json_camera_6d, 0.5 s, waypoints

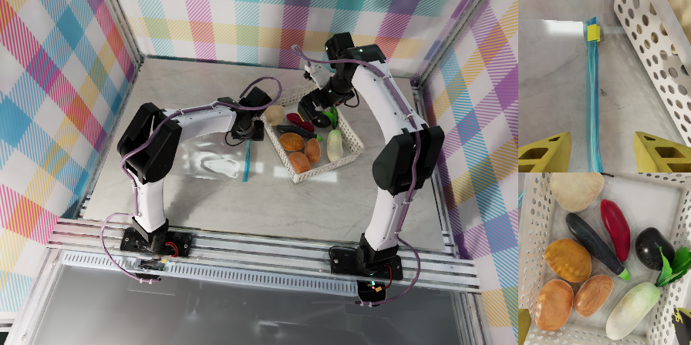R 178 -194 860, -21 21 96, 82 -49 29, 100. L -30 -131 964, 9 3 100, 99 6 -9, 43. Camera 860, 2 -47 -88
{"right": {"position": [0.178, -0.194, 0.860], "rotation": [-0.529, -0.846, 0.071, 0.823, -0.491, 0.285], "gripper": 0.100}, "left": {"position": [-0.030, -0.131, 0.964], "rotation": [0.058, -0.998, 0.026, 0.994, 0.055, -0.093], "gripper": 0.043}}

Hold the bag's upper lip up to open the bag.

{"right": {"position": [0.178, -0.194, 0.860], "rotation": [-0.529, -0.846, 0.071, 0.823, -0.491, 0.285], "gripper": 0.100}, "left": {"position": [-0.037, -0.117, 0.983], "rotation": [0.055, -0.998, 0.026, 0.995, 0.053, -0.090], "gripper": 0.042}}
